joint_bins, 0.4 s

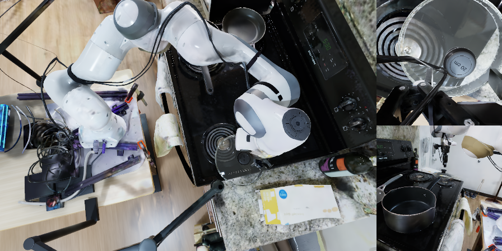R joints 36 64 -92 -102 61 93 92, 522 -306 184, -7 -2 -100, 41 -91 -1, 75. Camera 287 -370 961, 7 28 -96, 97 -25 0

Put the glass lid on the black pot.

117 128 138 138 128 124 130 215
